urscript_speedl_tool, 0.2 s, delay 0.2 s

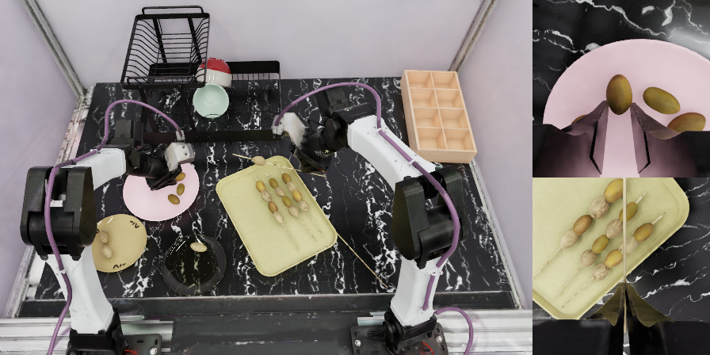R 83 826 539, -55 82 15, 26 0 97, 1. L -261 929 580, 55 75 35, 35 17 -92, 22. Camera 956, -1 85 53, 100 1 0

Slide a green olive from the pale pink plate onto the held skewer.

speedl(in_tool([0.000, 0.000, 0.000, 0.00, 0.00, 0.00]), a=5) # right
rq_move(255) # right
speedl(in_tool([0.056, -0.031, -0.050, 0.07, 0.00, 0.17]), a=5) # left
rq_move(194) # left
